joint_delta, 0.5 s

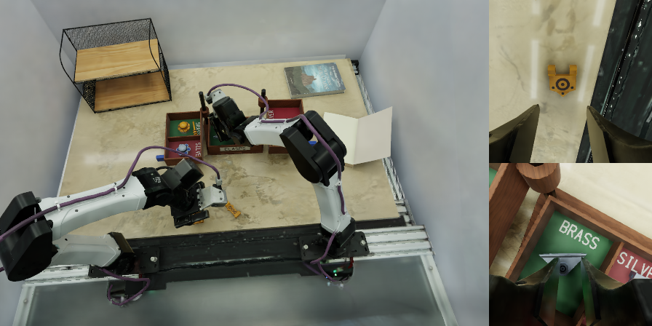R joints 39 118 74 3 10 6, 421 4 48, 67 33 -66, 46 -89 2, 26. L joints -55 74 41 -40 9 26, 120 112 60, 3 -33 -94, -99 -13 1, 54. Camera -166 -35 902, 47 -3 -88, -8 -100 -1

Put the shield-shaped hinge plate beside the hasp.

R505507489519496506499 L500500500500500500501
